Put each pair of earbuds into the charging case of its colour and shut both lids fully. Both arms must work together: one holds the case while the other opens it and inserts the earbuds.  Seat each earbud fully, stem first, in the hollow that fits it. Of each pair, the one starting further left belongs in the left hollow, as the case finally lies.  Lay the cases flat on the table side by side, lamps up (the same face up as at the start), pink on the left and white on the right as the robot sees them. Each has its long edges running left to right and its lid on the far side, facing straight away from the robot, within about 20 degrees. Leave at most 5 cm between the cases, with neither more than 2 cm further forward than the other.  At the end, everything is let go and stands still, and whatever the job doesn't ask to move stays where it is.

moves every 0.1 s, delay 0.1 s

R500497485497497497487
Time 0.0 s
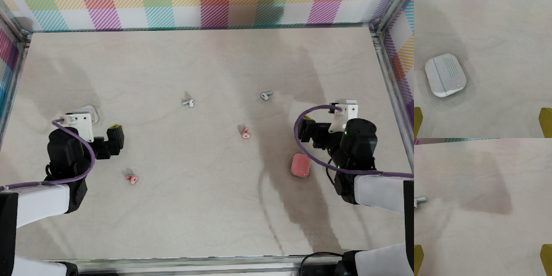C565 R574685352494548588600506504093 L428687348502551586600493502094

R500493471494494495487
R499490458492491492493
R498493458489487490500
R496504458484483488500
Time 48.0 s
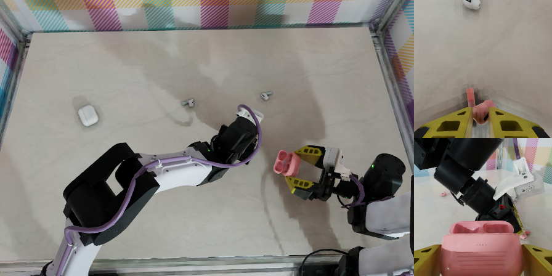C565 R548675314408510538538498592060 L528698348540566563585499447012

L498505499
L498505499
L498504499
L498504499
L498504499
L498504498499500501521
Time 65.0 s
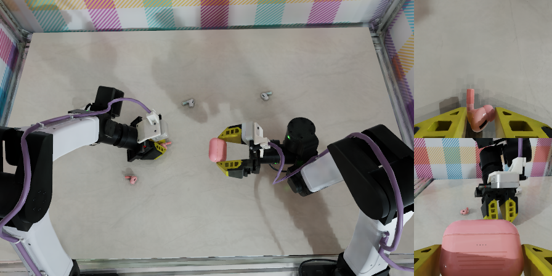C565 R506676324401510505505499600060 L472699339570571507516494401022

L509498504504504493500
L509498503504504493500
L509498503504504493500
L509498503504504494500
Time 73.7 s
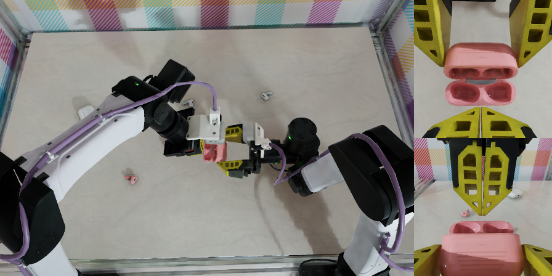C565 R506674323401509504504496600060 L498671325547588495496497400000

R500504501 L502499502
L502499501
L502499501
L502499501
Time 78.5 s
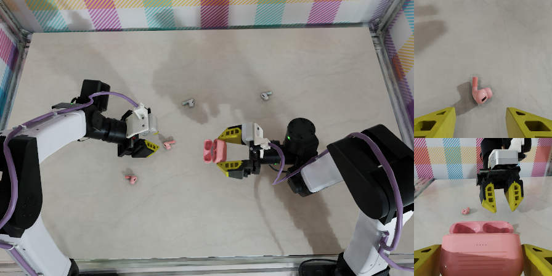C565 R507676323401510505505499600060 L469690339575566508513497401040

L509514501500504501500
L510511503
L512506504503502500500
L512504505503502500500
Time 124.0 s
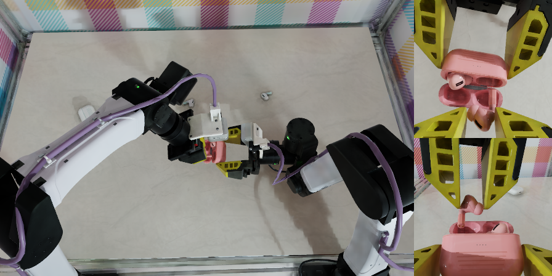C565 R506676323401510504504499600060 L499670323548588494510487401022

L508506497
L506504498
L503502499
L501502500
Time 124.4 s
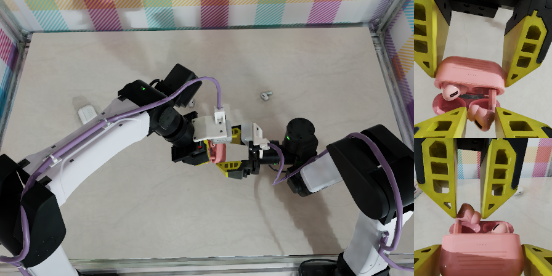C565 R506676323401510504504499600060 L501671322548588493509487401022

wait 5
L499502499
L499502498
L499502498
L499502498
L499502498
L499502498
L499502498
L499502498
L499501499
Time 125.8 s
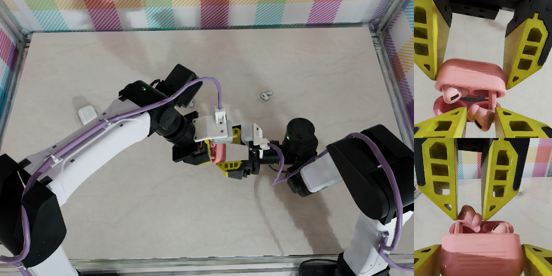C565 R506676323401510504504499600060 L502671322548588493508488401022

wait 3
L500500497499501500500
L501500495
L501500495
L500500496
L503500497500502500500
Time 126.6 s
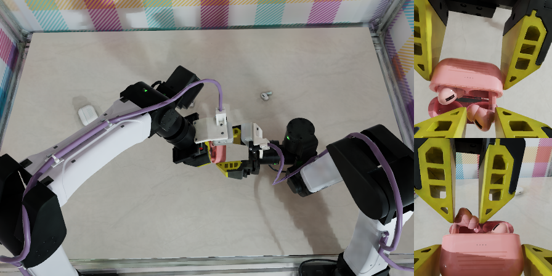C565 R506676323401510504504499600060 L502672321547588493508487401022

L506500498
L506501498
L509501499500503498500
L510500500501503497500
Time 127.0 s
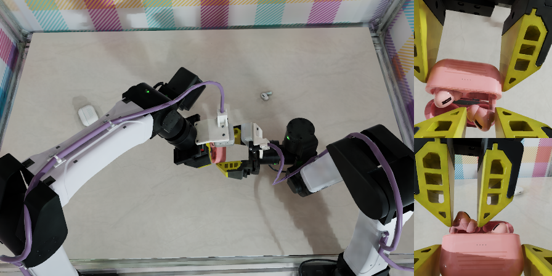C565 R506676323401510504504499600060 L502673321547588493507488401022

L510500500501503497500
L509499499501502497500
L508499499500502498500
L508499499500502498500
L508499499500502498500
L508499499500502498500
L507499499500502497500
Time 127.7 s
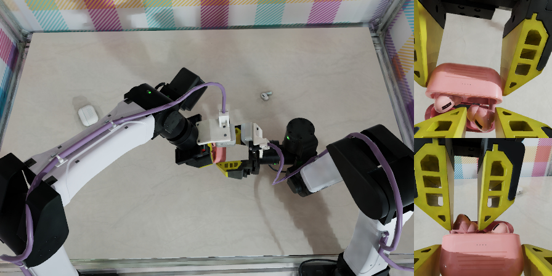C565 R506676323401510505505499600060 L503673321547588493507489401021

L506499499
L505498499
L502498498
L502498498
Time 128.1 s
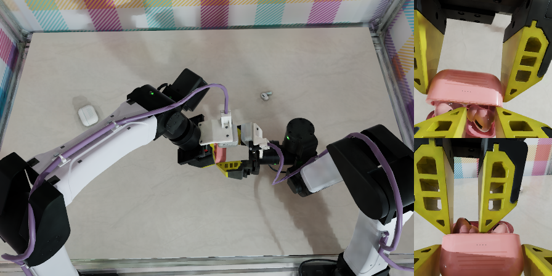C565 R506676323401511505505499600060 L504673322547588494506489401021

L502498499
L502498499
L502498498
L501498499
L501498499499501499514
L501498499499501499507
L501498498
hold
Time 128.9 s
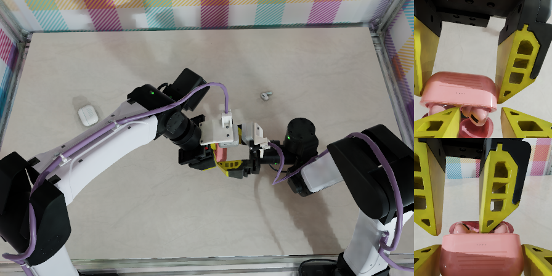C565 R507676324401511505505499600060 L505673321549587492505488401030

hold
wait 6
L493497501
L488494501
L479491503501499498500
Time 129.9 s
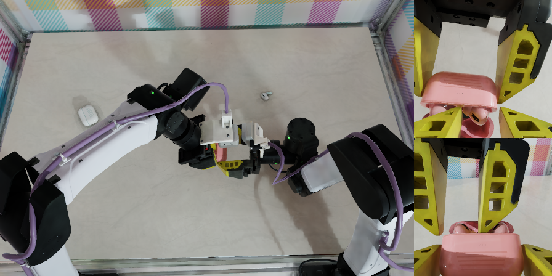C565 R507676324401510505505499600060 L505673321549587492504488401029

L471488504500499494500
L470494504500499487500
L472500505501499482500
R500502499 L479507505504500478500
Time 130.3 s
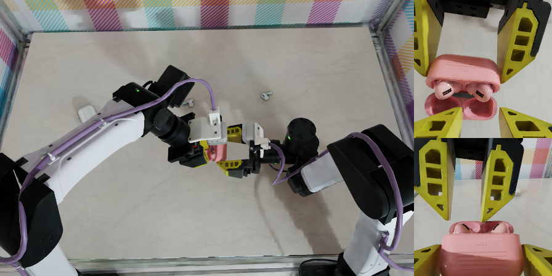C565 R507675324401510506505497600060 L499673321555583490503486401029

R500502499 L488506508507501474500
R500502499 L492500512511502471500
R500502499 L494495515513502470500
R500502499 L501494515514502473494
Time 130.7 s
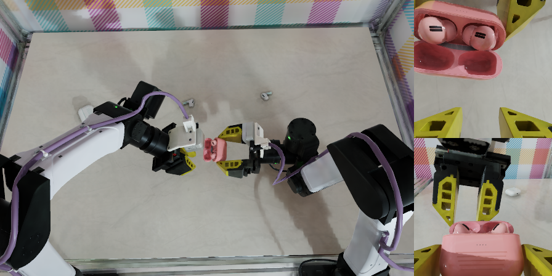C565 R506675324401510506505497600060 L493681321570570488500483401029

R500502499 L507494512514502477494
R500502499 L509493510512502483488
R500502500 L509495508509501489488
R500502499 L509498506505500493490
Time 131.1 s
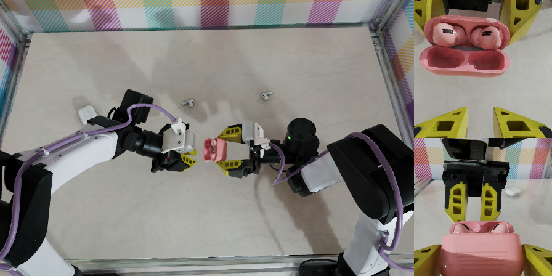C565 R507675324401510506505497600060 L494681323583556493495494400016

L507503503502499496492
L506508500499498498494
L506509499498498500495
L506509499497497500500
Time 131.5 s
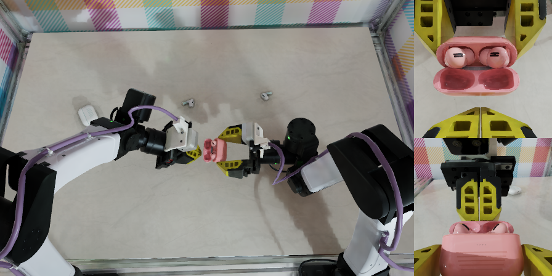C565 R507676324401510505505498600060 L497680325585553494493500400000

L504508500497497500500
L500507501498496500500
L498507501498496501504
L497507501498496501500
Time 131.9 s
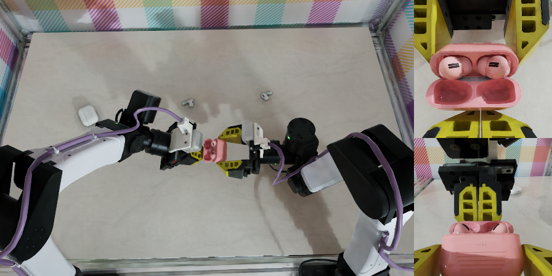C565 R507676324401510505505499600060 L499681324585552494493499400000

L496506501498496501500
L496507501498496501500
L496505501498497501500
L497503503
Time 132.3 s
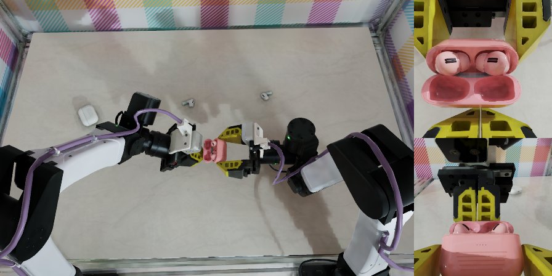C565 R506676324401510505505499600060 L499682324586551494494498400000

L498501504
L498501502
L499502501
L499502501
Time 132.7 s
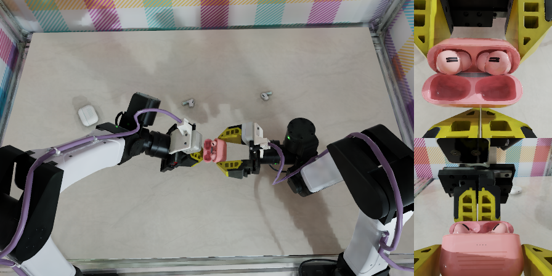C565 R506676324401510505505499600060 L499682324586551494495497400000

L499502501
hold
hold
hold
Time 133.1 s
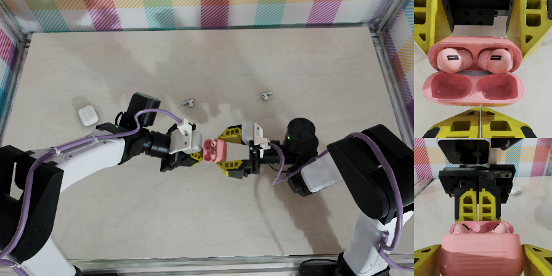C565 R506676324401510505505499600060 L499682324585552495495497400000

L501497501
L502493502500501500500
L502488502
L502484502
L503480503
L503477502
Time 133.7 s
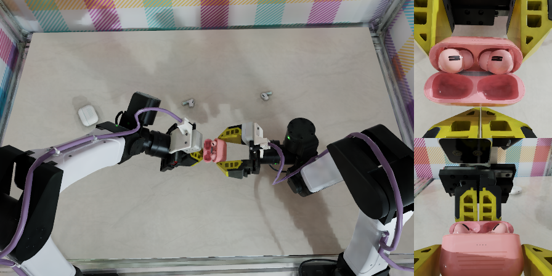C565 R506676324401510505505499600060 L499682324585552494496496400000

L504475502
L504473501
L504475501
L503476501503501499500
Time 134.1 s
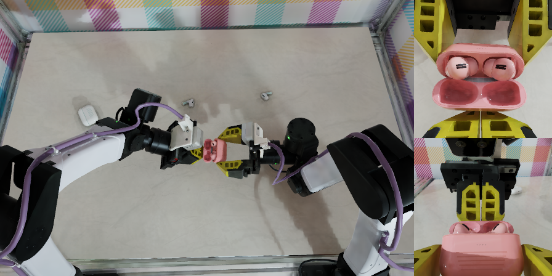C565 R506676324401510505505499600060 L499680325585553494496495400000

L503477501503501499500
L503477501504501499500
L503477501504501498500
L503478501504501498500
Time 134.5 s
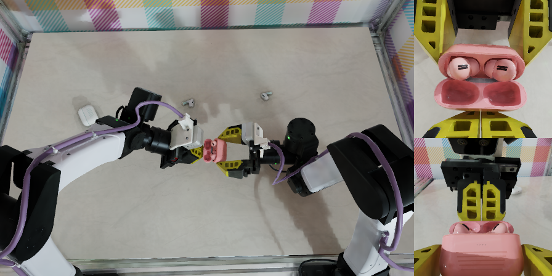C565 R506676324401510505505499600060 L499680325584553493496494400000

L503480501504501498500
L504483501504502497500
R500502501 L505488500503502497500
R500502500 L503495499
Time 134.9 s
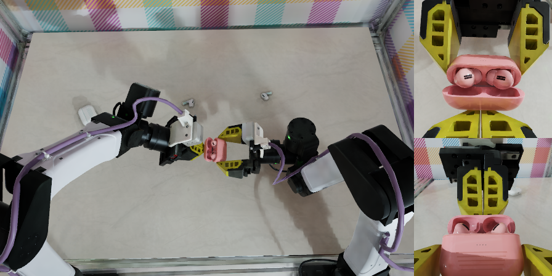C565 R506675324401510505505498600060 L499675326584554496497497400000

R500502500 L501502497
R500502500 L500503498
R500502501 L500503498
R500502500 L499503499
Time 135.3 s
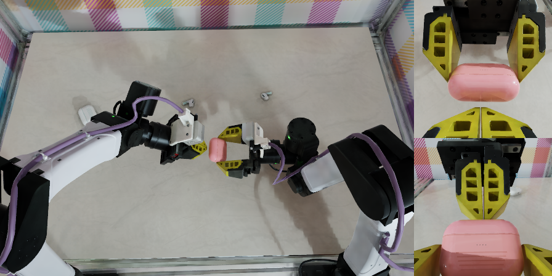C565 R506675323401510505505498600060 L500673326585553495496498400000

R500502500 L499504499
L499504499
R500502500 L499504500
R500502501 L499504500
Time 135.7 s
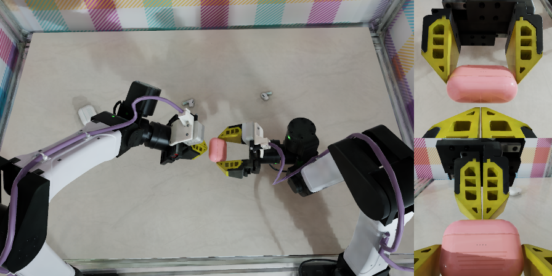C565 R506675323401510505505498600060 L500673325585552495495498400000

L499505500
L499504500
L499504500
L499504500
L500504499
L500504499
L500504499
L499503500
L500503500
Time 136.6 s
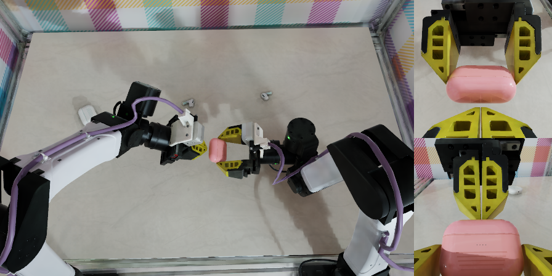C565 R506676323401510505505499600060 L500674325585552495495498400000

L500502500
L500502500
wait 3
L487492501
L475484502
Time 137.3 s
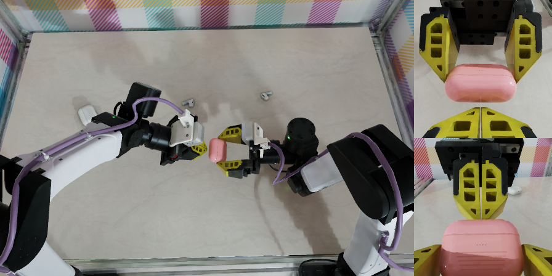C565 R506676324401510505505498600060 L500674325585552494495498400000

L476484501
R501502500495505498490 L469479504500498503500
R501503501490510497490 L467474506501497504500
R501504501489511496490 L470471507503497504500
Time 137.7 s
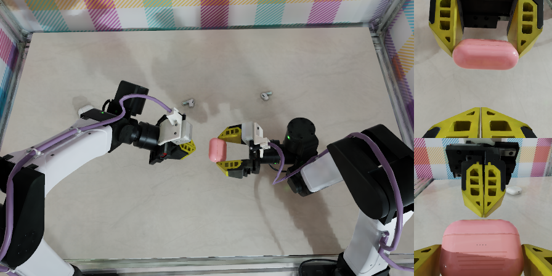C565 R506676324401511506506500600060 L492675327584554495497495400000

R502503500487514495490 L465478511503493508540
R503502501486516494490 L464487512501491512540
R503502501487515495490 L467492512501490513540
R504504502486517494490 L463495516501489516540
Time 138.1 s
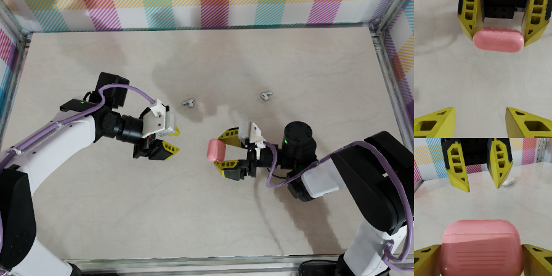C565 R505677324402516515516510598060 L483673331581559500504494400043

R505507502484518493490 L460497518501488518533
R505507501486516494490 L463495517501489517514
R506506502486517493490 L460498518500489518500
R507509502486518492490 L458502517498489520500
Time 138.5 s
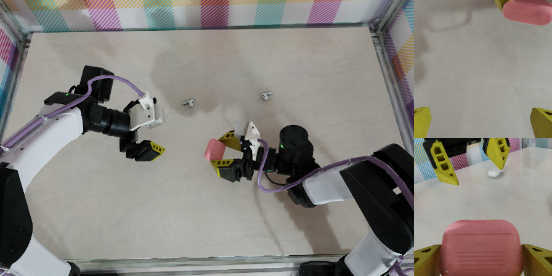C565 R505678324406524525530521593060 L473674336572569508516495401080

R507508500487517493490 L460503516497490519500
R508508500487517492490 L457508517495490520500
R509510501487519492490 L455512516493490521500
R509508501488518492490 L456512514493491520500
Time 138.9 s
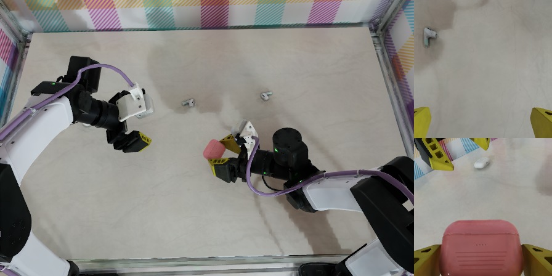C565 R504679324412533533543529585060 L463675342561578514526497404080

R509507502489518492490 L454510514493491520500
R510507503490519491490 L453510513493492521500
R509504504491518491490 L455509512493492521500
R507501506493519491490 L453509512492493521500
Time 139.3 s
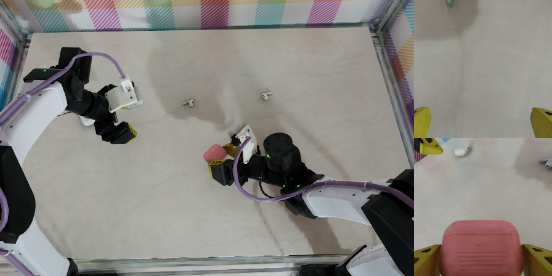C565 R505683323421546540557534574060 L452679349547587515535497407080

R507497509494520492490 L451510512491493522500
R507497509496519492490 L451509512491493521500
R509497508497520491490 L449509510490494522500
R509497508498521491490 L449509508489494522500
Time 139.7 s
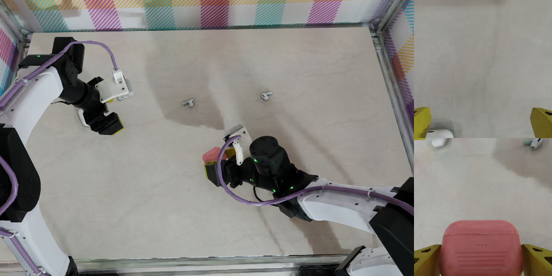C565 R504685323431556546570534563060 L440683356532594513542499409080

R509495508498520491490 L450508508488495522500
R510494509500521491490 L449508506488495522500
R511494510501522490490 L447508505487496523500
R511496508502521490490 L448507503486497522500
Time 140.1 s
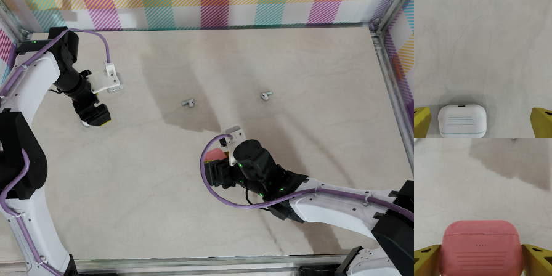C565 R504687323443564552580530552060 L430687362518598510547500412080

R512499508504523488490 L460503496488498517500
R514504508505526486490 L473499488490499513500
R515507508507528484490 L483496482491500509500
R517507508510529483490 L488494485493500507500
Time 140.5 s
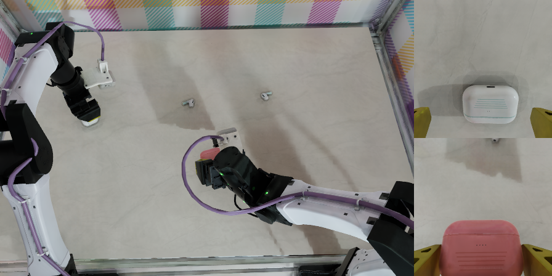C565 R503687324461568562591519536060 L420690366505600503550500413080

R519507509514529484490 L489494488494500506500
R520507509517528485490 L490494489495500506500
R521510508514522488490 L491495490496500505500
R520508508511516492490 L494497492496500504500
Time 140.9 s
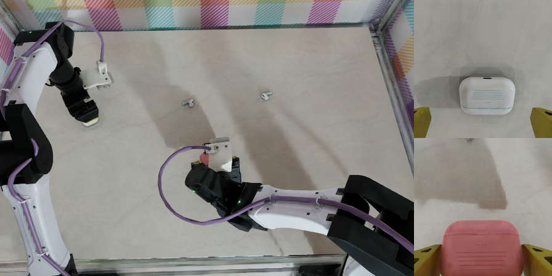C565 R502693324484566574598504517060 L418689365502600501550500413080

R517505508508511495490 L496498494497500502500
R512502507507508498490 L498498497
R509502506507506499490
R508501506507505499490
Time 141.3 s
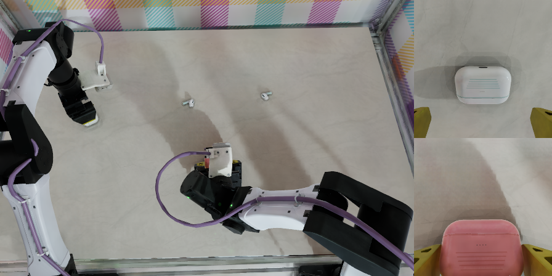C565 R505697325493564577599498510060 L417688363499600498550499413080

R508502505506505499490
R509504504505505499490
R509505503505504498490
R510502503505504498490
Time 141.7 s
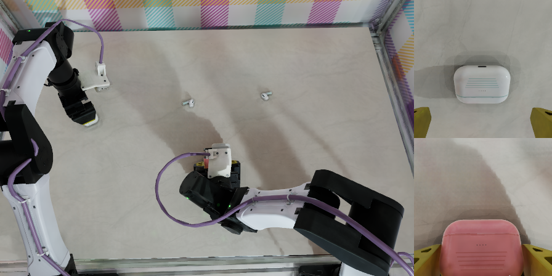C565 R505699326494563578600499509060 L417688363499600497550498413080

R510500502505504498490
R511500501504504498490
R511500501504504497490
R512501500504503497490
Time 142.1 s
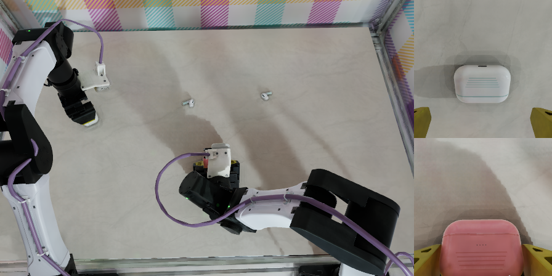C565 R504700326493562578600500508060 L417688363499600497550498413080

R512500500504503497490
R510500500503503497490
R507500500501502498490
R504500500
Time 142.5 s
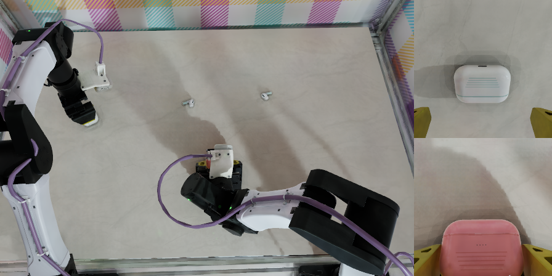C565 R506700327496560580600499506060 L417688363499600497550498413080

R503501499
R502501499
hold
hold
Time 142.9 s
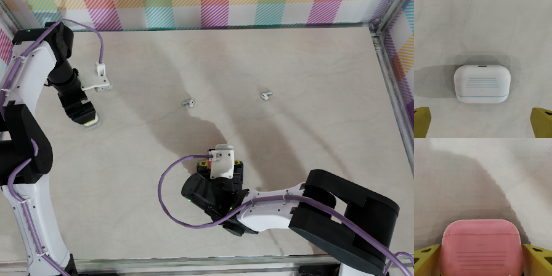C565 R507700327497559581600498505060 L417689363499600497550498413080

hold
R500499500500500499514
R500499500500500499509
R500492494500500499508
R500486489
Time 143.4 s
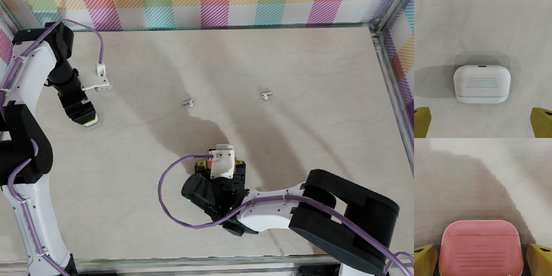C565 R507700327497559581600498505070 L417689363499600497550498413080

R500479485
R500472484
R503470487499500499500
R505471490497499497500
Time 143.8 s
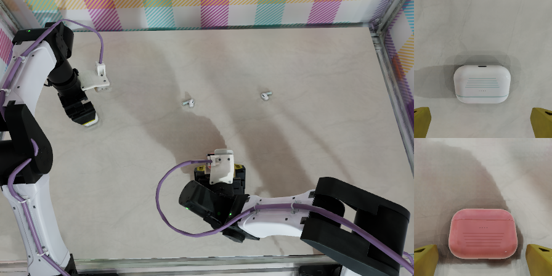C565 R507696322497559580600496506069 L417689363499600497550498413080

R510477502493496491471
R511480513489493486471
R512484520485490483485
R515487523482487481500
